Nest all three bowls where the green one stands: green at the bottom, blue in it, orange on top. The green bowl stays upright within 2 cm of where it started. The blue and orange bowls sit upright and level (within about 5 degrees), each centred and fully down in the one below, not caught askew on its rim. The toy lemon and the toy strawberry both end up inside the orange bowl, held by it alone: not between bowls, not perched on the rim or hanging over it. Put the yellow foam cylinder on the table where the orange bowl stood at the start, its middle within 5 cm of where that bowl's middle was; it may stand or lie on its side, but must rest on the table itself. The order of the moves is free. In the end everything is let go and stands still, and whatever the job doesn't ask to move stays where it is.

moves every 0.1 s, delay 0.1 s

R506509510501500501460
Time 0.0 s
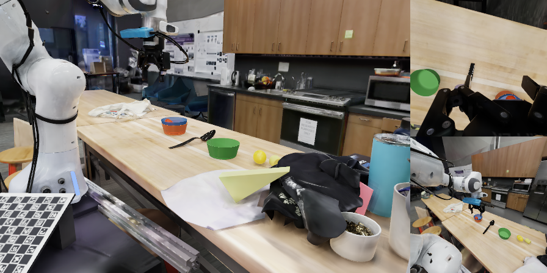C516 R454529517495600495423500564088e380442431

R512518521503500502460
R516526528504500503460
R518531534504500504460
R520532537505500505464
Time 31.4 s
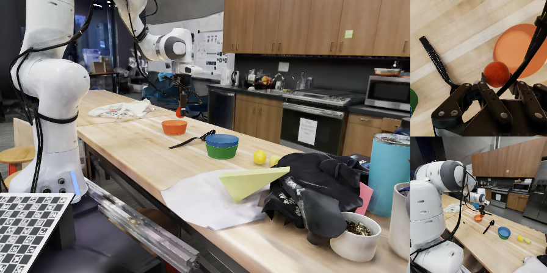C516 R474566563500600499490501600041e413445477

R465506533501514500490e498505513
R471506527501512500490e499504512
R478505521501509500490e500504510
R486505515501506500490e501503508
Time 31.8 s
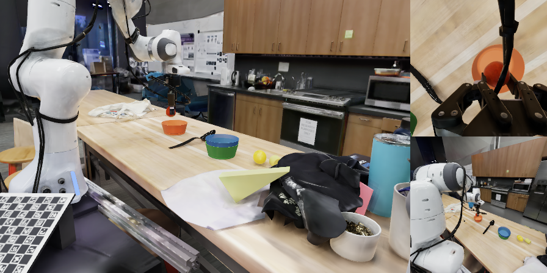C516 R464567572500600499503501600041e412446480

R494504509501503500490e502503506
R498504506
R500503504
R500503504
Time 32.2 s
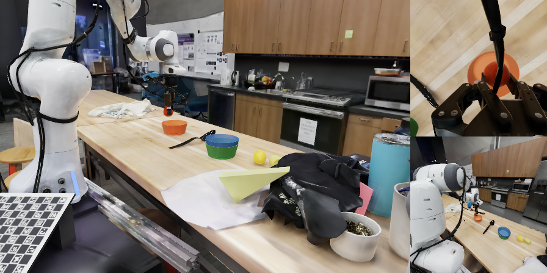C516 R462567573500600499506501600041e412446481

R500503504
R500503504
R500503504
R500503503
R501502502
hold
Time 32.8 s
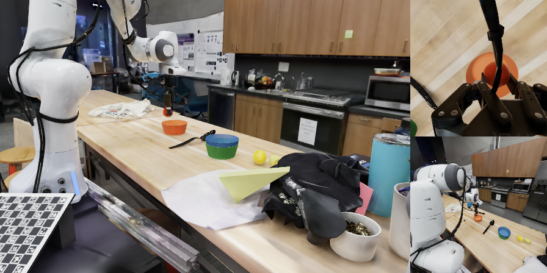C516 R462568574500600500506500600041e412446481

hold
hold
hold
hold
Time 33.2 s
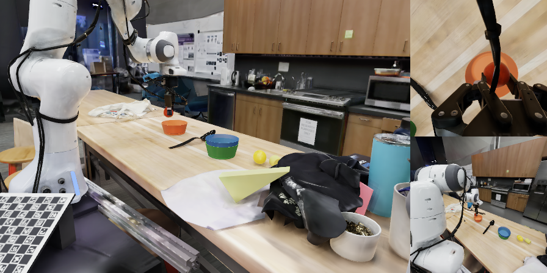C516 R463568574500600500506500600041e413447482

hold
R499513500
R499524500
R499530499
R499532498
R499529497
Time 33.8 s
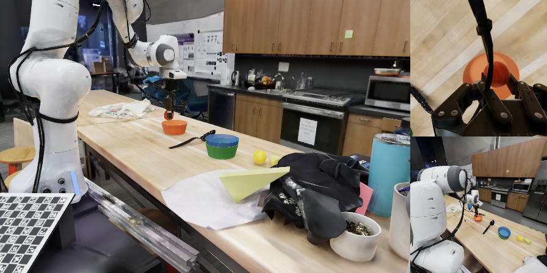C516 R463574575500600500506500600041e414448484

R499523497
R498518497
R498514496
R498512496
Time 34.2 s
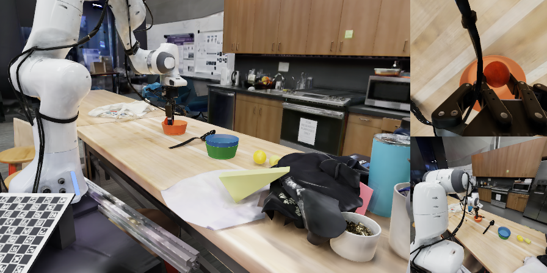C516 R463580575500600500506500600041e416450487

R498512496
R498512495
R498512495
R498509495
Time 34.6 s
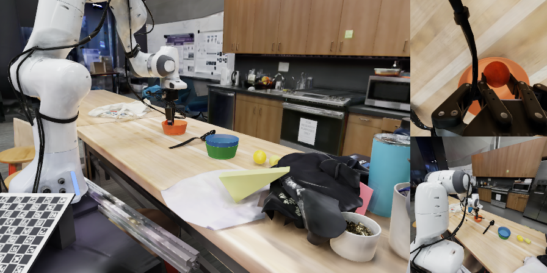C516 R463583575500600500506500600041e416451489

R498506496
R498503496
R498501496
R498501496
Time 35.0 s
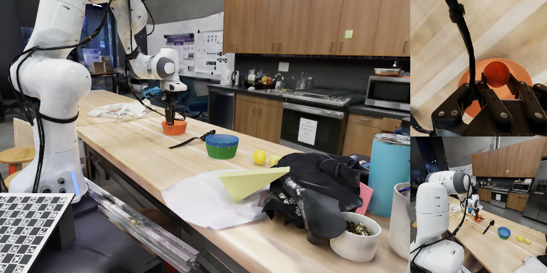C516 R463585575500600500506500600041e417452489

R498501496
R498501496
R498501496
R499499497
R499499498
R499499498
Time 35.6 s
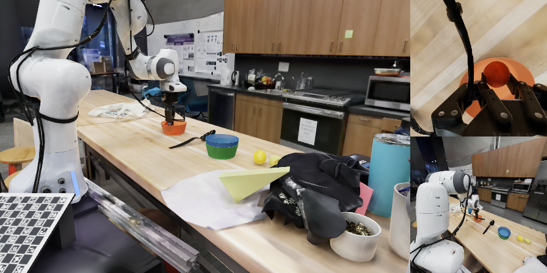C516 R463585575500600500506500600041e417452489

R499499498
R499499498
R499499498
R500499498
R500499499
hold
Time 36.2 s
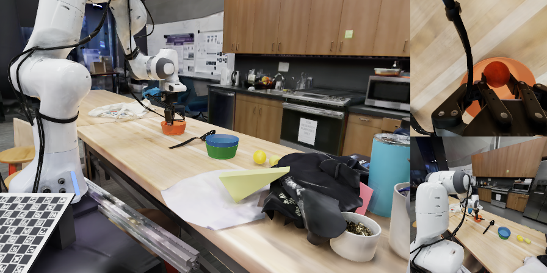C516 R462585574500600500506500600041e417452489

hold
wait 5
R501499500500500500514
R500499500499500500512
R500499500499500500512
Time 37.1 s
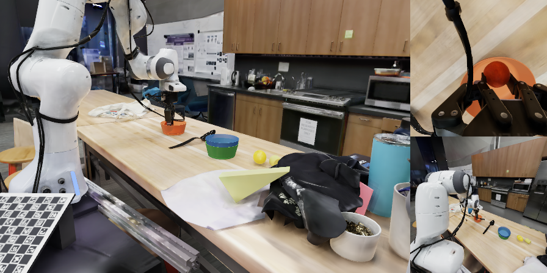C516 R462585574500600500506500600050e416451489

R500499500499500501505
R500479500
R500458500
R506449515492500501500
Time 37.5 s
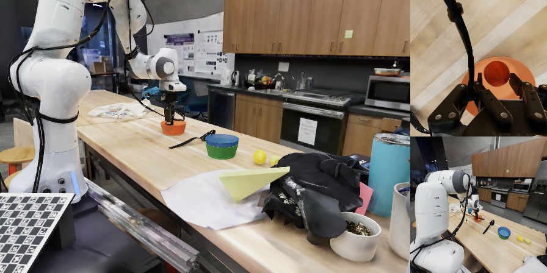C516 R462582574500600500506500600053e416451488

R511447529486500501500
R513466536484501500500
R513488539486501500500
R512509535489501500500
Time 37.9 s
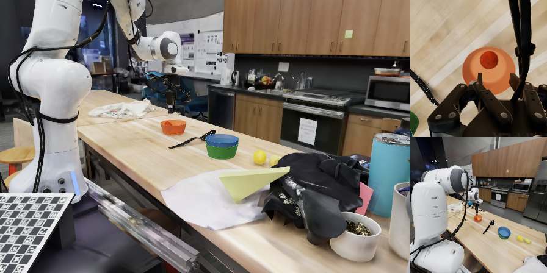C516 R464565579499599488505512599053e416451489

R512519530490501500500
R511519526492501500500
R509515523493501500500
R508511521494501500500
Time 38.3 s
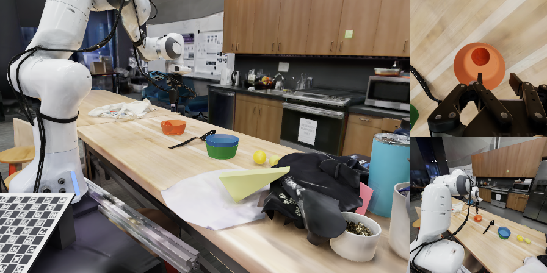C516 R466568584498598481505519598053e419457496

R507509520495501500500
R506508519495501500500
R506508517496500499500
R504508514496500499500
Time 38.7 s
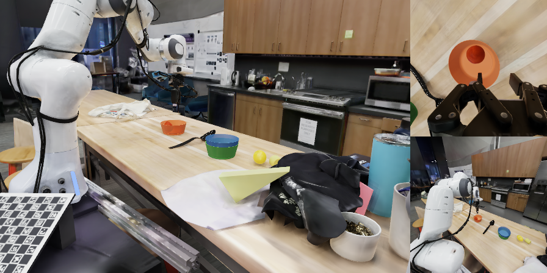C516 R468569587498597477505523597053e420461500

R503509511
R502508509
R502508508
R502507507
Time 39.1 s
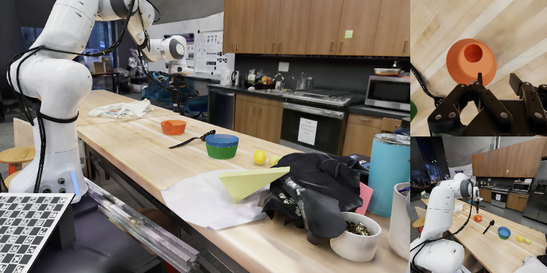C516 R468569589498597476505524597053e421463503

R501507507
R501505505
R501503503
hold
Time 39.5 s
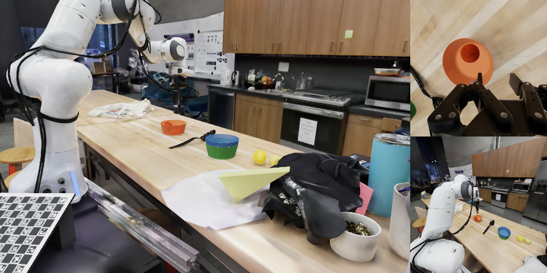C516 R468571590499597475506525597053e421465504

hold
R500498498
R499498498
R499499498
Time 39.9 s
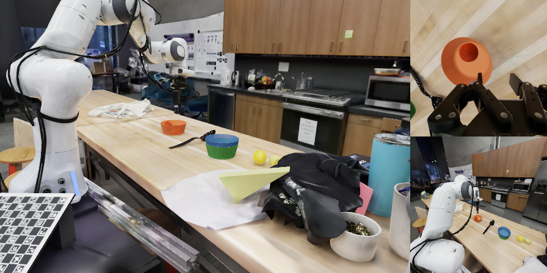C516 R469571591499597475506525597053e421466505

R499499498
R499499498
R499499498
R499499498
R499499498
R499499498
R499499498
R499499498
R499499498
R499499498
R499500498
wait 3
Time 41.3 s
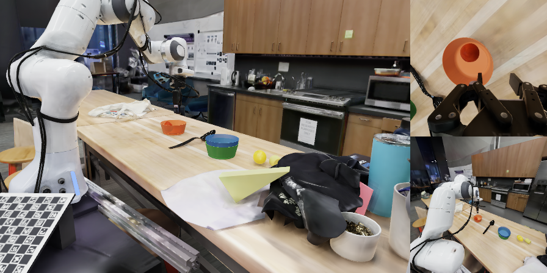C516 R469571590499597474506526596053e421465505

hold
hold
R499508499501500500477
R498513498501500500477
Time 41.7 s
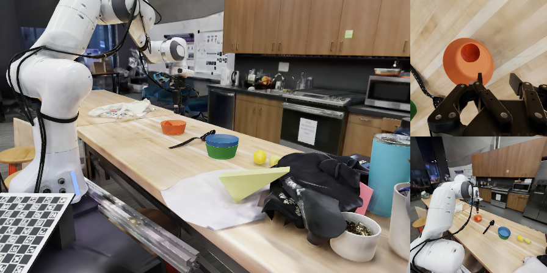C516 R468571589499597474506526596044e421465504

R497517497501500500480
R497518498502500500490
R498516499
R499514500
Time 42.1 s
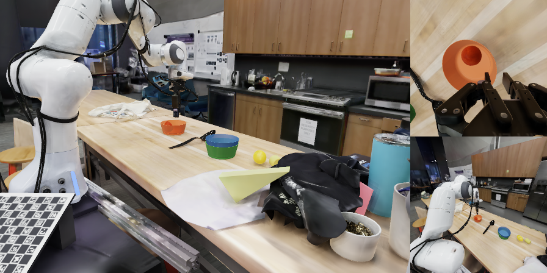C516 R468575588498596474505526596029e421465504

R499512501
R499511502
R499511502
R500509502
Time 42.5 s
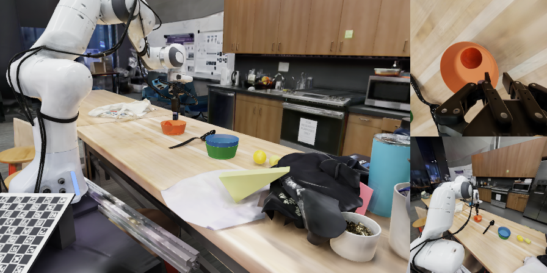C516 R467578587498597474505526596029e421465504

R500507503
R501505504
R501503505
R501503505
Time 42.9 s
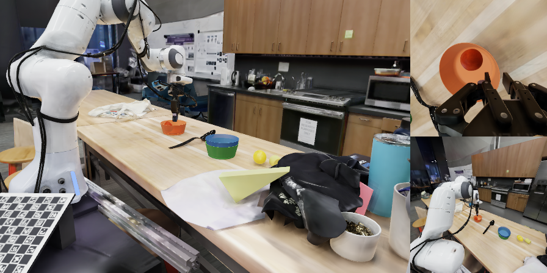C516 R467579587498597474505526597029e421465504

R501502504
R500502503
R500502502
R500502501
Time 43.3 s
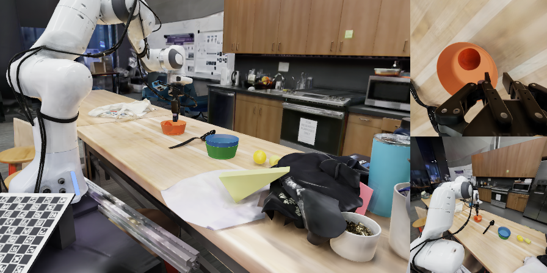C516 R467580587499597476505525597029e421465504

hold
hold
hold
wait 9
R500499501500500500472
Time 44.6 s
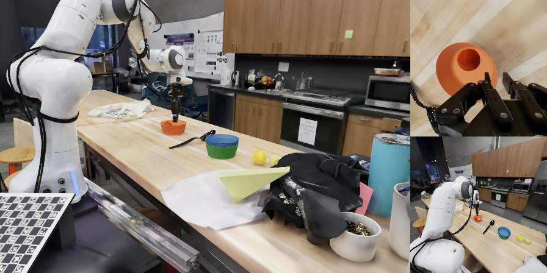C516 R467580587499597476506524597029e421465505

R500499501500500500472
R500499501500500500475
R500499501500500500485
R500498501500500500495
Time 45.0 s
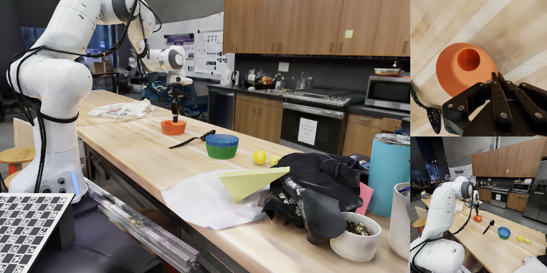C516 R467580587499597476506524597003e421465505

R500498501
R500484501
R500470501
R500448500
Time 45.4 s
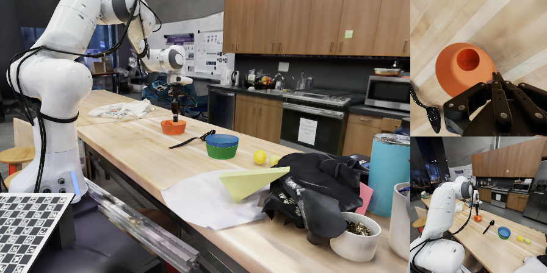C516 R468579589499597477506523597002e421465504

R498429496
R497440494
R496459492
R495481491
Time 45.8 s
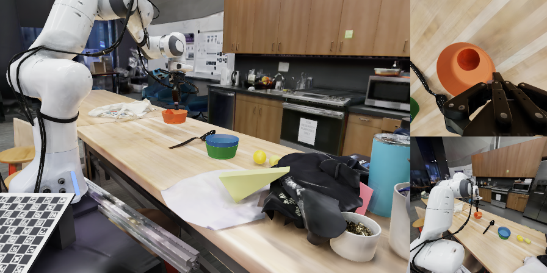C516 R468562590500597478507522597000e420462501

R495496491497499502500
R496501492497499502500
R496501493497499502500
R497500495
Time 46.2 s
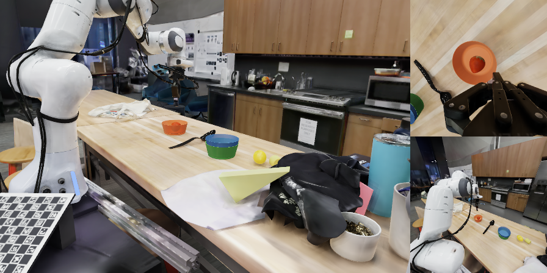C516 R468561589499597476507524597000e419460500

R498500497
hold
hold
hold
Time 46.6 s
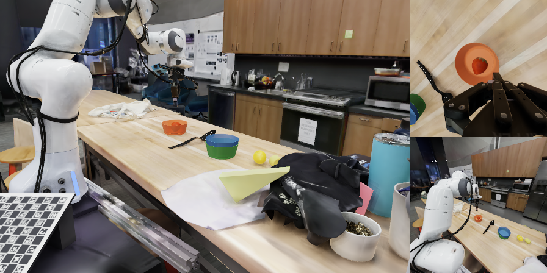C516 R467561588498597475506525597000e419460500

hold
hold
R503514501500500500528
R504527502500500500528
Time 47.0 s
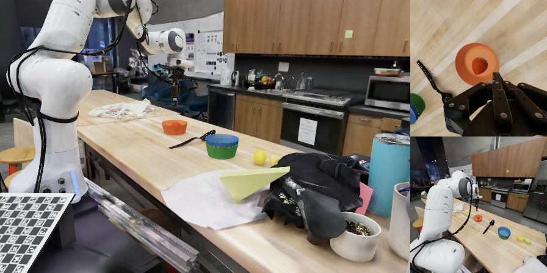C516 R467561588498597475505525597004e419461501

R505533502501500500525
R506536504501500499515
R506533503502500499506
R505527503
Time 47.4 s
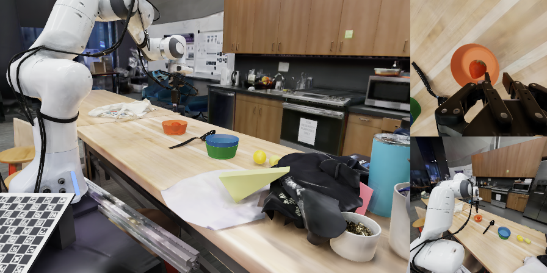C516 R467570588497596473505527596029e421464503

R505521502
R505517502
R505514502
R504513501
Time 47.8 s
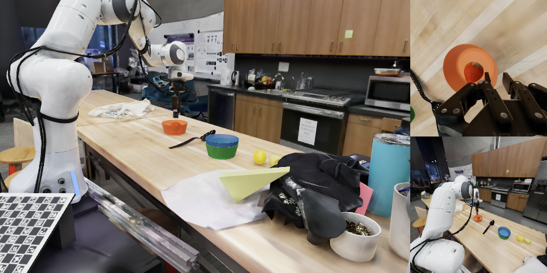C516 R467576588497596473505527596029e421466505

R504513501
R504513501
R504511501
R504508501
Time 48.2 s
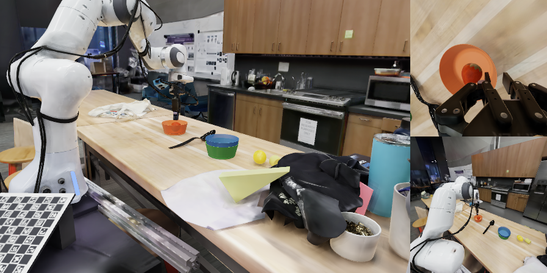C516 R467578588497596474505527596029e422467505

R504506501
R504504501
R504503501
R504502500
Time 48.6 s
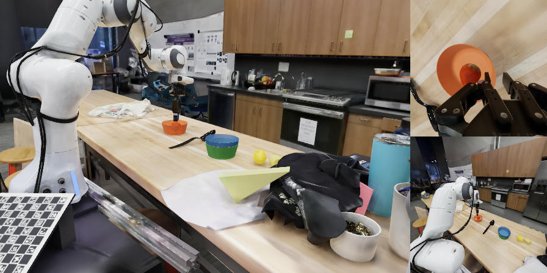C516 R468580589498597475505526597029e422467506

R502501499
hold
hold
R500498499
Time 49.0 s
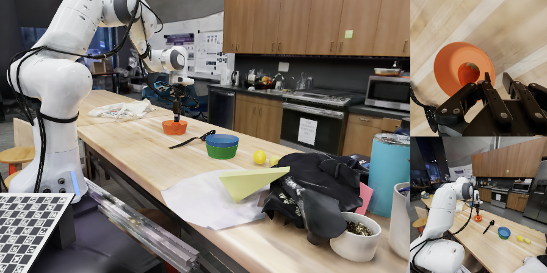C516 R469581589498597475505525597029e422467506

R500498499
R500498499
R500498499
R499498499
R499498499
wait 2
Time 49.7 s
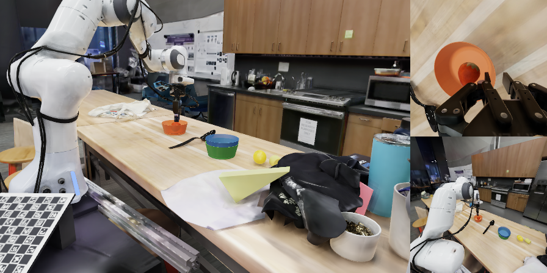C516 R469580588498597476505524597029e422467505

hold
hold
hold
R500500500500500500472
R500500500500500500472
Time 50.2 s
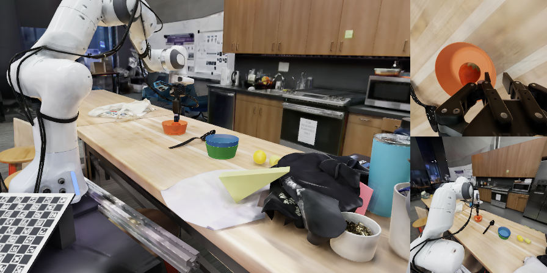C516 R468580588498597476505524597026e422466505

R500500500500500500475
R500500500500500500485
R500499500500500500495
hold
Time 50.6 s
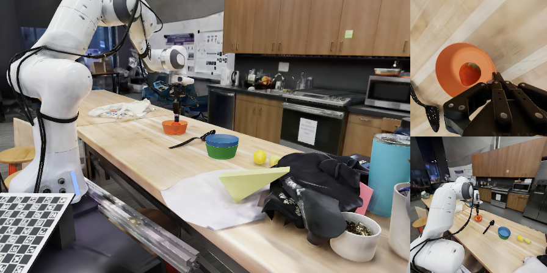C516 R468580588498597476505524597002e422466505

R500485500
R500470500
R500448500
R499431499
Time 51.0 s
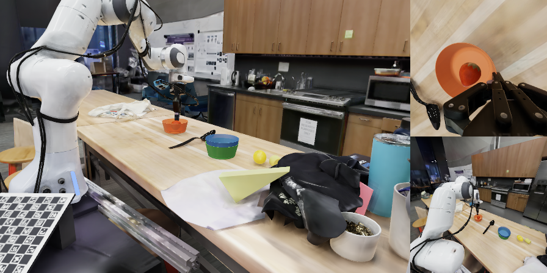C516 R469573588499597476506524597002e421464503

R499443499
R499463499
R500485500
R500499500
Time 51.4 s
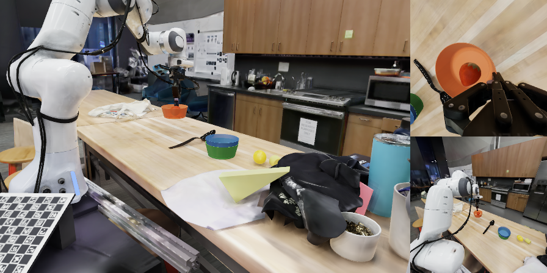C516 R468560588499597477506523597002e419460500

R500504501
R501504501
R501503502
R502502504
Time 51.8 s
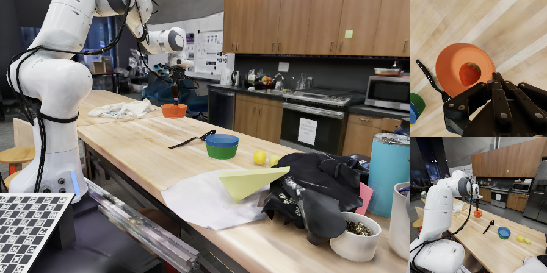C516 R468561587498597476506524597002e419460500

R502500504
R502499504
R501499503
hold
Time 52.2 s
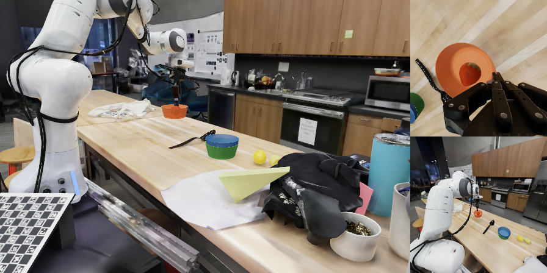C516 R469561588498597475506525597002e420461501

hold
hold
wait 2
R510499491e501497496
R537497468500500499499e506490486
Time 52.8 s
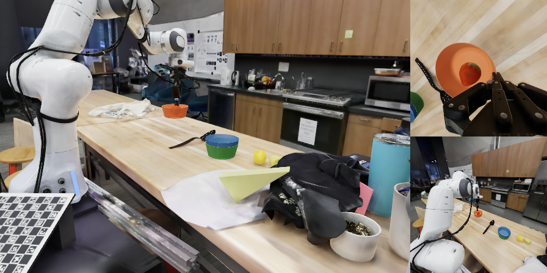C516 R469561588498597475505525597002e421461500

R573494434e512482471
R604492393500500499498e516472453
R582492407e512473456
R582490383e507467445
